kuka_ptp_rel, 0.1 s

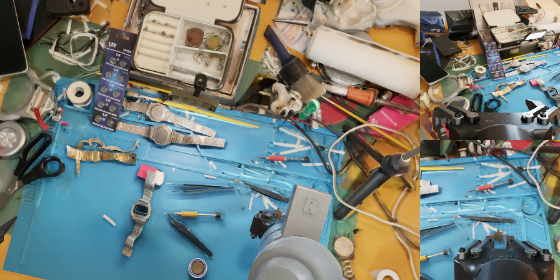R joints 23 52 -82 111 141 -6 65, 429 -95 20, 29 1 -96, 4 -100 0, 18. L joints 108 -79 -73 -135 -14 34 45, 306 324 124, 79 -24 -57, -29 -96 0, 103. Camera 355 0 770, 21 7 -98, 34 -94 0

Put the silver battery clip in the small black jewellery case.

R: PTP_REL {A1 0.71, A2 -0.16, A3 0.48, A4 0.60, A5 0.87, A6 -0.19, A7 0.72}
R: GRIP(8.8)
